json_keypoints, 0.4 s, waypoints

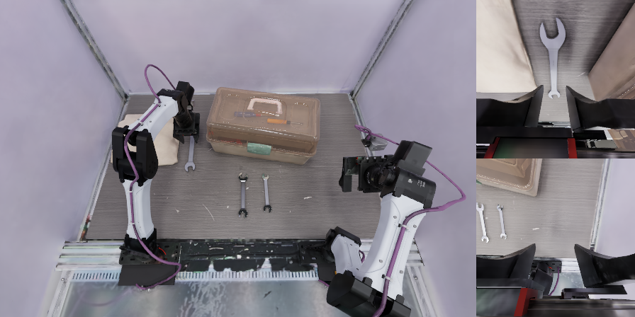R 182 -364 203, 61 2 -79, 5 -100 1, 89. L 435 205 69, 19 -1 -98, 2 -100 1, 51. Camera -112 -5 864, 49 1 -87, 0 -100 -1
{"right": {"points": [108.4, -367.0, 298.3, 179.0, -309.4, 202.9, 184.4, -418.8, 203.8]}, "left": {"points": [411.4, 205.4, 186.4, 435.2, 169.3, 69.0, 433.8, 240.0, 68.3]}}

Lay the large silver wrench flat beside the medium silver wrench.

{"right": {"points": [113.7, -365.4, 306.7, 188.2, -303.3, 217.2, 197.6, -412.5, 216.5]}, "left": {"points": [411.1, 205.5, 188.6, 434.9, 171.3, 70.8, 433.3, 240.8, 70.8]}}
